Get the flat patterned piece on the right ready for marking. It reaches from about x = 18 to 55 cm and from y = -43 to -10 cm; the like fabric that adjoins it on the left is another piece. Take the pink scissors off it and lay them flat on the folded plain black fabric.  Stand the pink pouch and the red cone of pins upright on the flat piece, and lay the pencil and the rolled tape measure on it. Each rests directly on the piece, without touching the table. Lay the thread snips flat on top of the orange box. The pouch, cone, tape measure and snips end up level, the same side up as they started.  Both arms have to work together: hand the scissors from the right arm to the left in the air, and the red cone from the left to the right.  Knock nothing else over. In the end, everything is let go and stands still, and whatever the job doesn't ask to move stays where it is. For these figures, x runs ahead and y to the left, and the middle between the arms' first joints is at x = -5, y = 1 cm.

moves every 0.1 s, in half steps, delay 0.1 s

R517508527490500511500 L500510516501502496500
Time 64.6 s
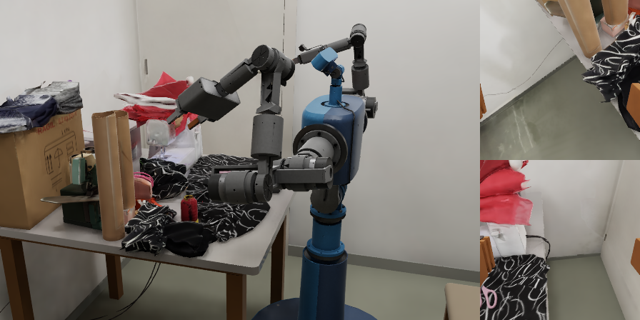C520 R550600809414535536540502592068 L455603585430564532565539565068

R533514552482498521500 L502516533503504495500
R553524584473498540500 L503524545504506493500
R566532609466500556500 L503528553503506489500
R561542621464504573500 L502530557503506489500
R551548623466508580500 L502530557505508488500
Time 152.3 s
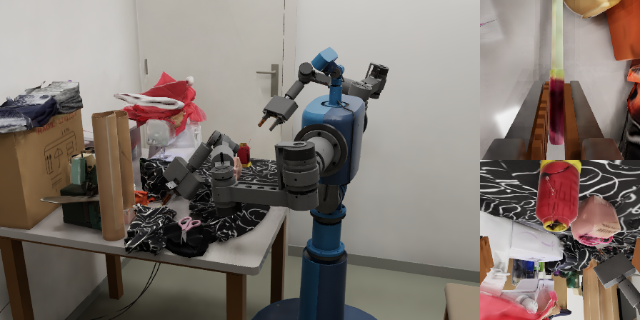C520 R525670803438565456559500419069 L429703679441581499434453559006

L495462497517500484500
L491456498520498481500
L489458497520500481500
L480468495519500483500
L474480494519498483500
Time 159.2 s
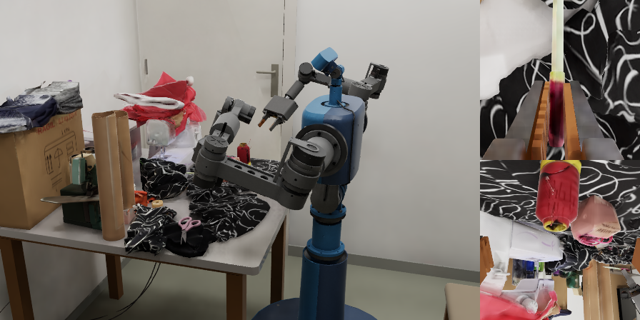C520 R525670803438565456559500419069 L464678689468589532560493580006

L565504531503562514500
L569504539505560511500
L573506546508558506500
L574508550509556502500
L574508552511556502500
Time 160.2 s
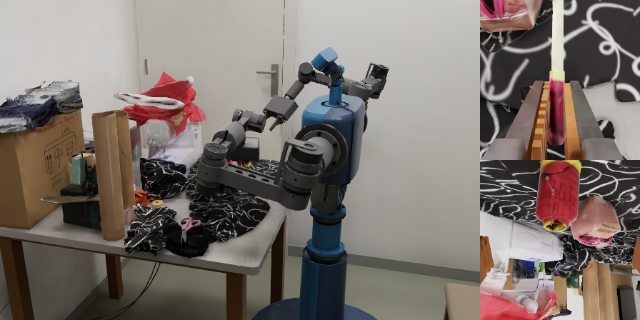C520 R525670803438565456559500419069 L501683715508579560599500487006

L565560599500510500500
L560564594
L541568568
L527570545
L512552522
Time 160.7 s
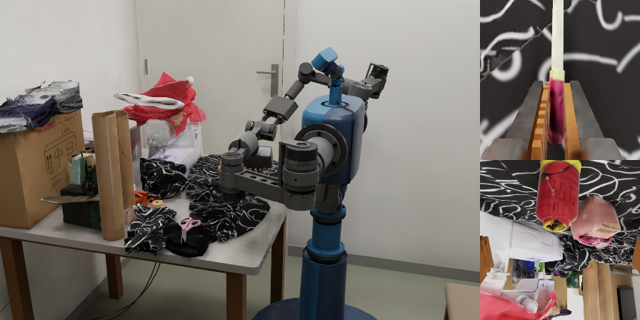C520 R525670803438565456559500419069 L514699738512579560598500481006

L508536506
L502520501
L499506502
L500502502500500500515
L500500500500500500515
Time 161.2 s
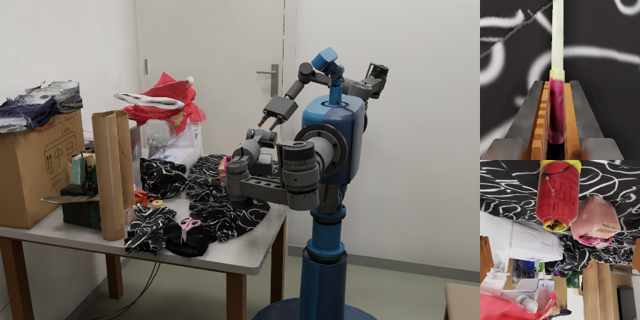C520 R525670803438565456559500419069 L515706739512579560598500481010

L500500500500500500505
hold
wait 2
L499482496
L501462494
L498430492
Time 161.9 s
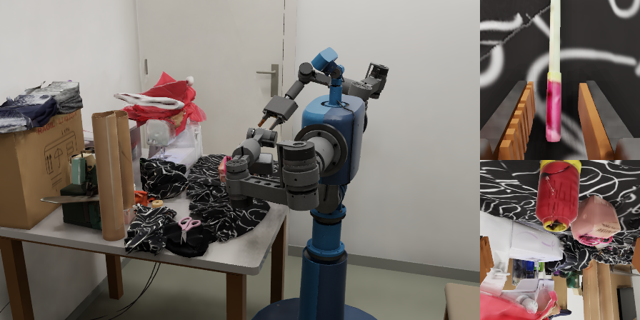C520 R525670803438565456559500419069 L516704739512579560598500480021

L497404488
L484408475
L469422464
L438456441
L415484424
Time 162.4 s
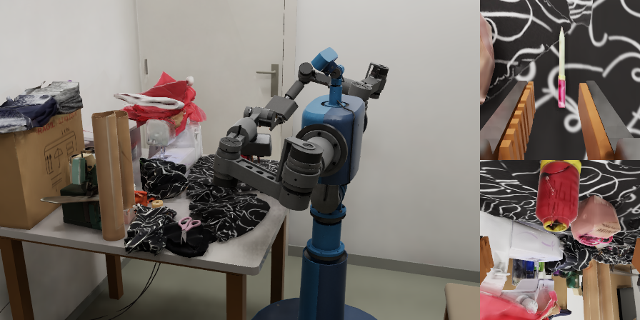C520 R525670803438565456559500419069 L511684733512579560598500480021

L403496415
L400498411
L398500410
L398500410
L399500414501488498500
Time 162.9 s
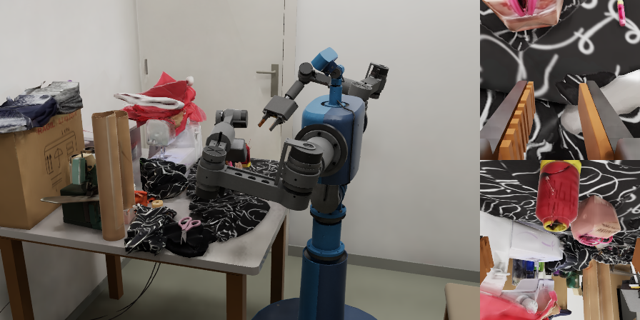C520 R525670803438565456559500419069 L486682710512579560598501480021

L397502416502478500500
L402504429500466502505
L410506442502454501505
L426506458503444503507
L435506471503438503506
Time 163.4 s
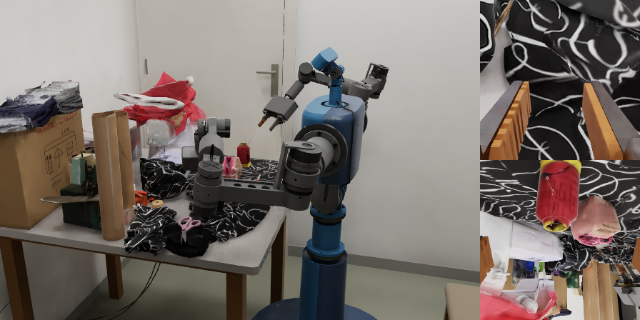C520 R525670803438565456559500419069 L461683692493578562599500511027

L444506481503438503507
L447508484503436503506
L447508486501434506508
L450508488501434506506
L452508487501434504507
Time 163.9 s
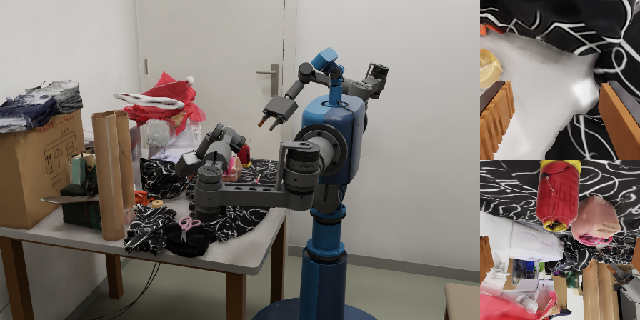C520 R525670803438565456559500419069 L446685686455576548574501568041

L454508487503434503506
L454508487503434503507
L454508487500436502506
L457522492500450502500
L458536496500464502500
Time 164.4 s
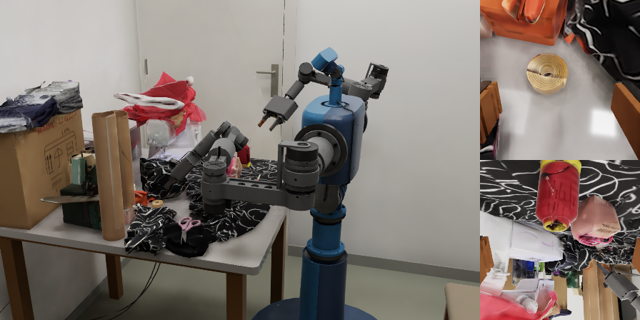C520 R525670803438565456559500419069 L432687682434574514521500598053

L465540498500480500500
L474540502500494500500
L486522503
L498506500
hold
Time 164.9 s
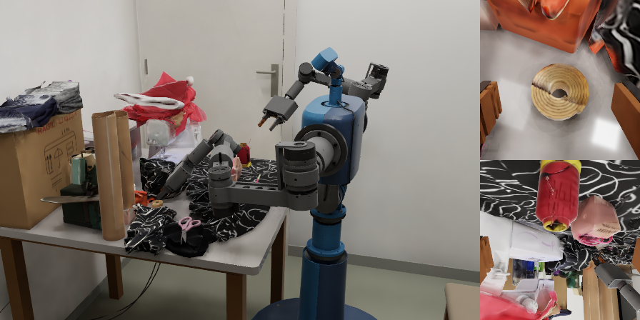C520 R525670803438565456559500419069 L425696682433574505508500600053

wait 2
L492510502499506496500
L486520503500510492500
L484534504500510490500
L480544503498510492500
L484544502499506496500
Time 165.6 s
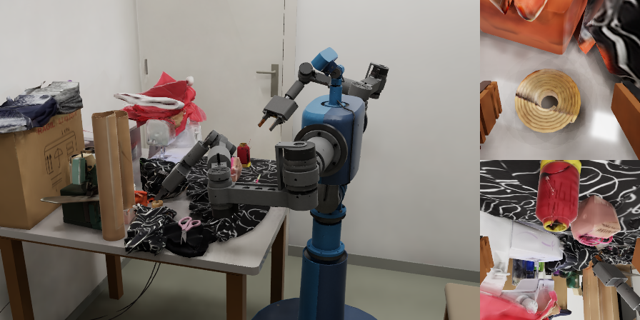C520 R525670803438565456559500419069 L423700684436576510516500599053

L488540501
L494522501500500500460
L498506500500500500460
L500500500500500500464
L500500500500500500464
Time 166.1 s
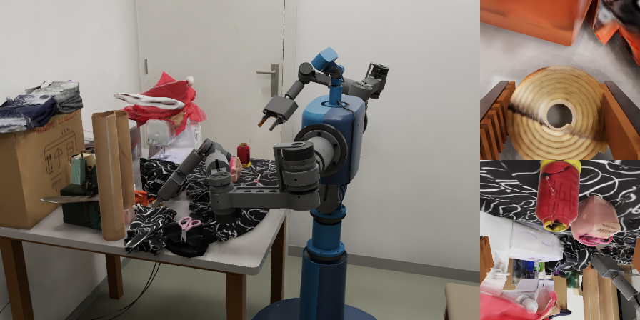C520 R525670803438565456559500419069 L420707683438578511517500599037

L500500500500500500464
hold
L512486499
L524472496
L539444492
L553422489
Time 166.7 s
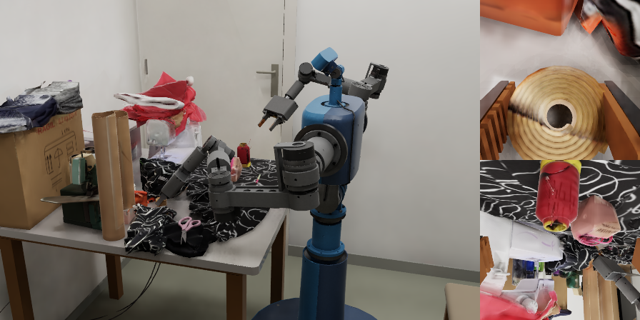C520 R525670803438565456559500419069 L425703683438578511518500598037

L573414495
L587414501
L605438518
L619464531
L622482542500514500490
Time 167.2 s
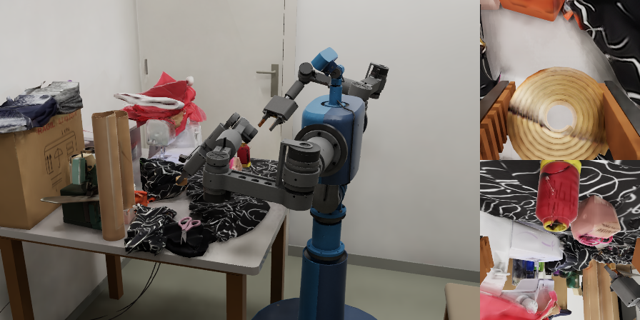C520 R525670803438565456559500419069 L446684684438577510516500599037

L616488546500524500490
L602498545500534500490
L590506548500546500490
L580510548500552500490
L576512549500554500490
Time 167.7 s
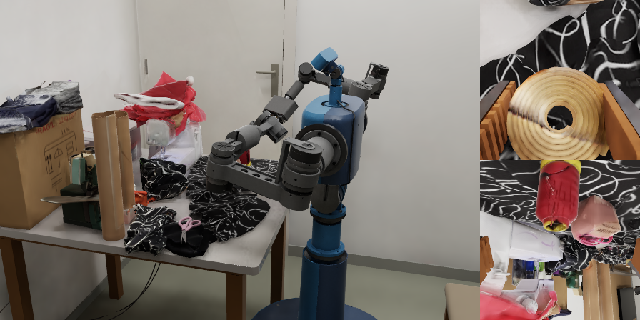C520 R525670803438565456559500419069 L475683696444578529546500589037

L573514548500554500490
L573514548502554500490
L573514548501552498490
L573514548500552498490
L575514547500554500490
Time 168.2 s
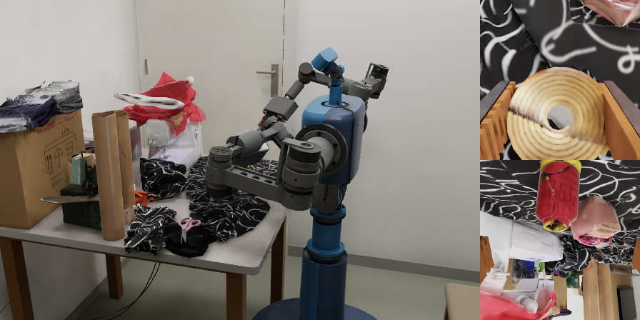C520 R525670803438565456559500419069 L495686710465577553583500555037

L575512547502554500490
L575514547501554498490
L573514546500552498490
L575514545500552500490
L575512545501552498490
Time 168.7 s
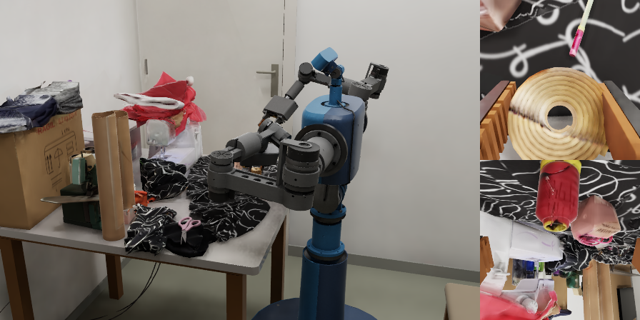C520 R525670803438565456559500419069 L514690722495578563600501506037

L565522546500540498490
L555534546500530498490
L540546544500516498490
L525554541
L514544525
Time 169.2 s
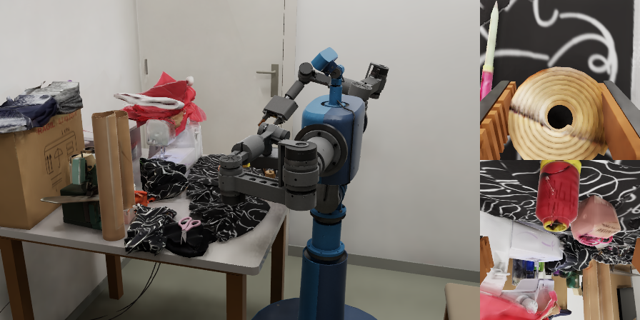C520 R525670803438565456559500419069 L528698734514578561598499478036

L508532508
L502518501
L500508500
L500502500500502500515
L500500500500502500515
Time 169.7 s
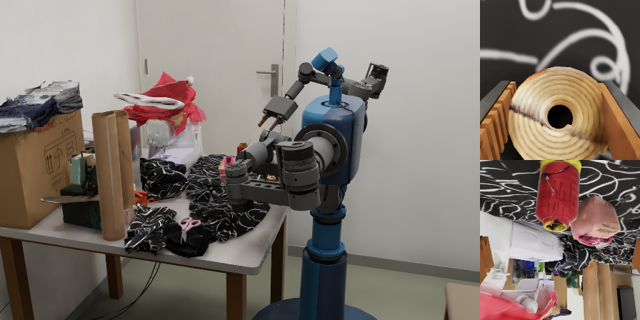C520 R525670803438565456559500419069 L529704736514578561598499478038

L500500500500500500509
hold
hold
hold
L500482500
L500462500
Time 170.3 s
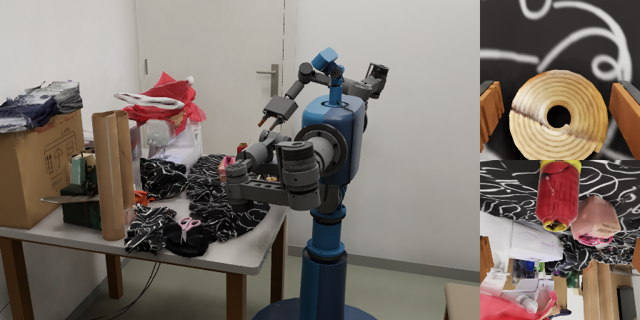C520 R525670803438565456559500419069 L529704736515578561597499477051

L487440491500496500500
L474428479500492500500
L444436456499484502495
L420448435497478503495
L410452425496474501495
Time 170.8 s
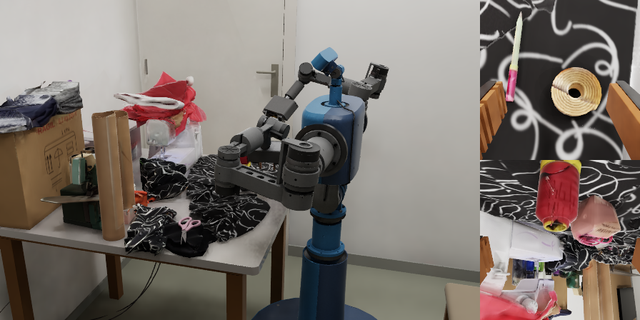C520 R525670803438565456559500419069 L522689729510578561599499486048

L407452424496474501500
L405458422494474501493
L407464422494472501494
L404472420496472499492
L404480419496474499493
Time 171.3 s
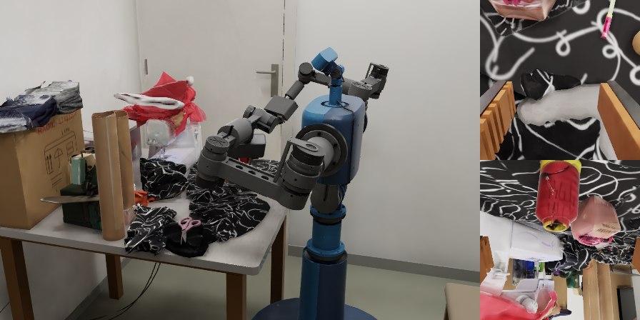C520 R525670803438565456559500419069 L498679709494581558599500510038

L403488417493472498490
L403494417493472498492
L405496416495472497490
L405496414495472497492
L403496415495472497490
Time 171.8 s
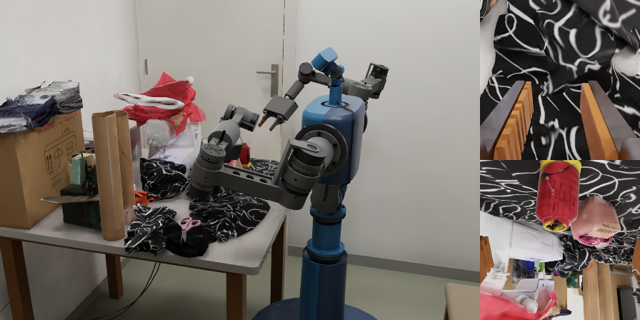C520 R525670803438565456559500419069 L472676687482585550594499535022

L403496417493472498491
L407496414493474498492
L410498411496474499495
L413502406498474499500
L418504401498474499500
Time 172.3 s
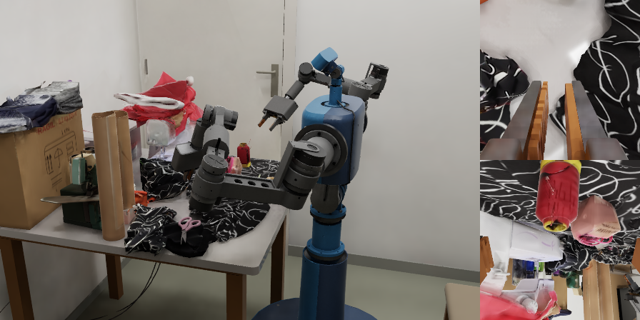C520 R525670803438565456559500419069 L449675664473587541583500556008

L421506396498476500493
L426508392500478500493
L432512389502478500500
L435514386502478501500
L439514383500478502500
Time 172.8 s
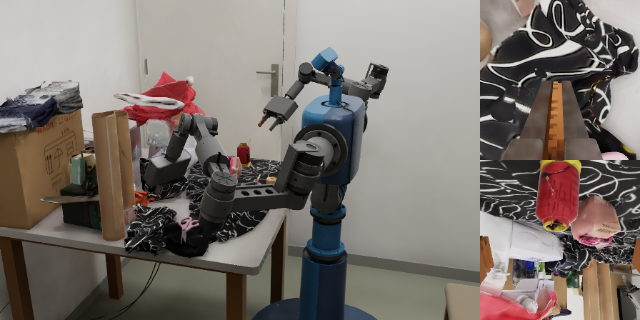C520 R525670803438565456559500419069 L428677636465587534569500573000

L439514383500478502500
L442520397502484500500
L447526410502488500500
L462526437500494500500
L474524459
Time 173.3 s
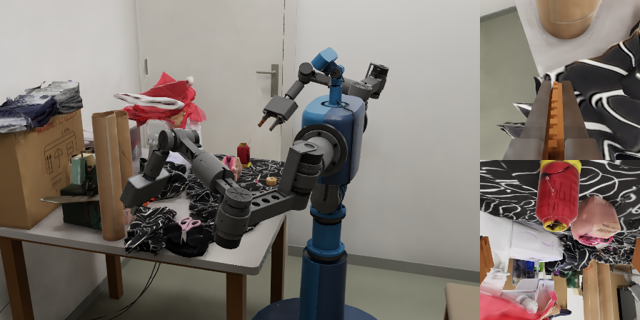C520 R525670803438565456559500419069 L414682611459587529558500581000

L487512482
L497504495
hold
hold
L498508500499492496500
L498516499496486491500
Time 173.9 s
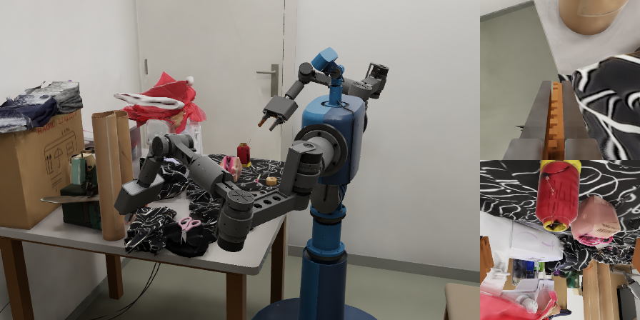C520 R525670803438565456559500419069 L411685606459587528557500582000

L498522500493484487500
L498524500492480485500
L498526500492480485500
L499528502492482485500
L501530504494490491500
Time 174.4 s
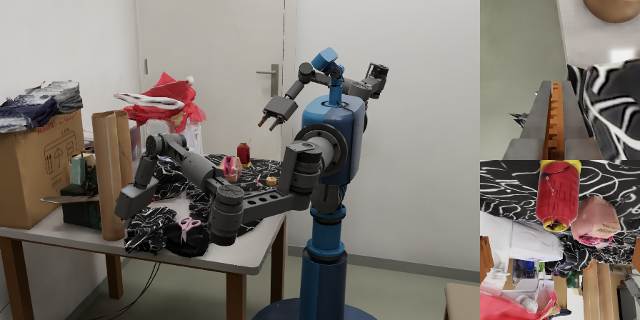C520 R525670803438565456559500419069 L410691606466593516541499591000

L501530504
L500522508
L502512516
L500504518
L498502519
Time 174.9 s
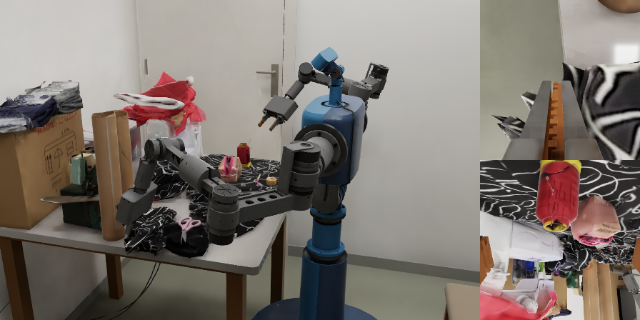C520 R525670803438565456559500419069 L410696608468594513539500592000

L498502519
L497500519
L496500517
L496500517
L499496502
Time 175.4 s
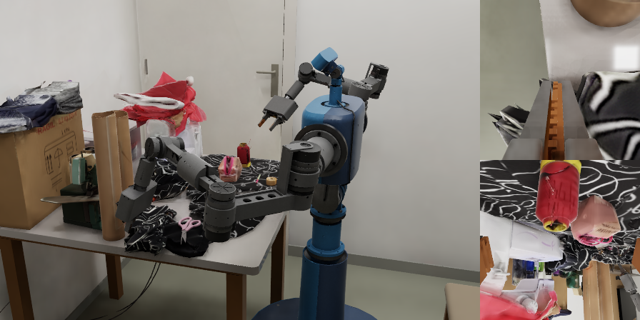C520 R525670803438565456559500419069 L409696612468594513539501592000

L501490487502502501500
L504476483503510505500
L507464486504516509500
L509456485507520513500
L508452484508522515500
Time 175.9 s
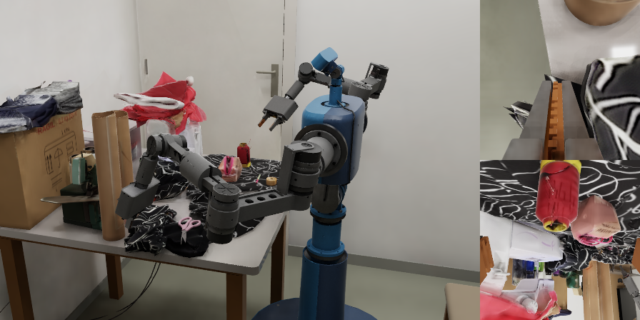C520 R525670803438565456559500419069 L411691610465592518547500588000

L507462486507516511500
L506472490506510507500
L503486495503506503500
hold
hold
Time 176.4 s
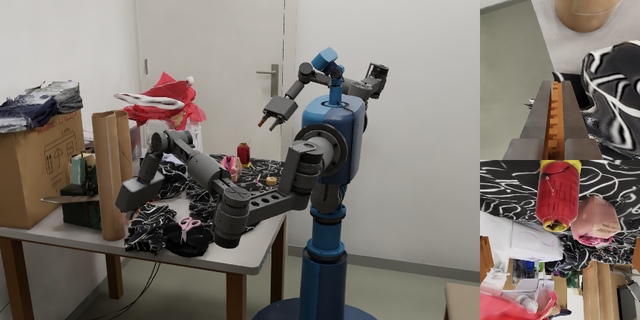C520 R525670803438565456559500419069 L412684608462588527557500582000

hold
L504488499500500500520
L505474497500500500520
L507462496500500500536
L509458496500500500528
L510462498500500500527
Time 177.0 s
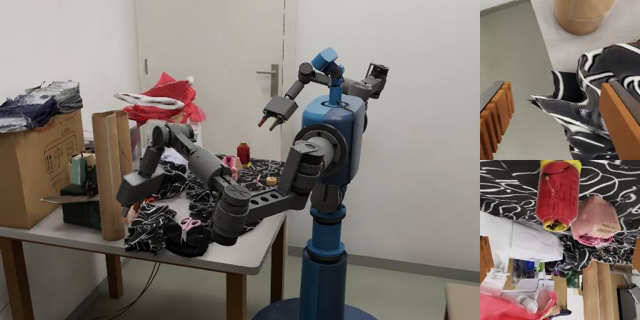C520 R525670803438565456559500419069 L413678608462588527557500582045

L510466498500500500519
L504482499500500500505
L500496500
hold
hold
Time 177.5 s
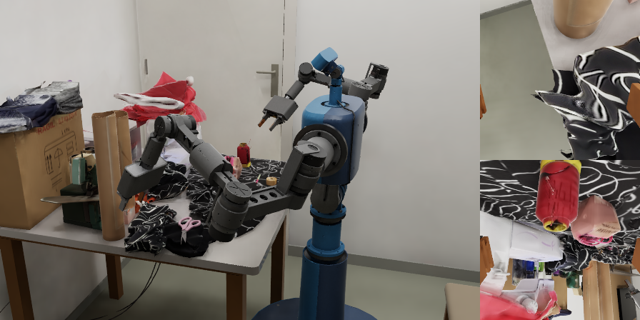C520 R525670803438565456559500419069 L415672607461588527557500582068

hold
hold
hold
hold
hold
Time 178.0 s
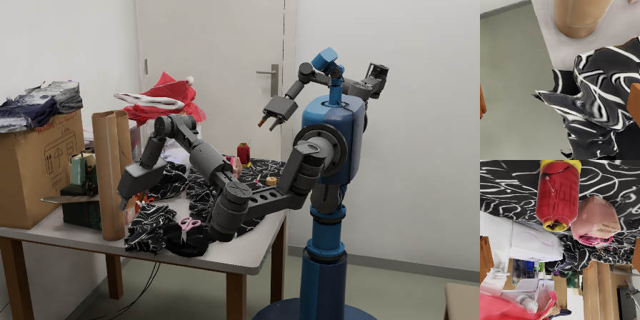C520 R525670803438565456559500419069 L415672607461588527557500582068

hold
hold
hold
hold
hold
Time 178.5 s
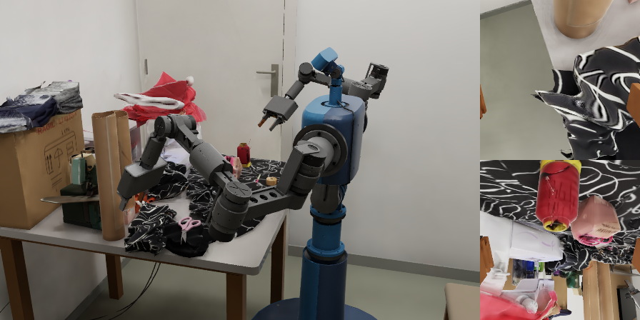C520 R525670803438565456559500419069 L415672607461588527557500582068

done
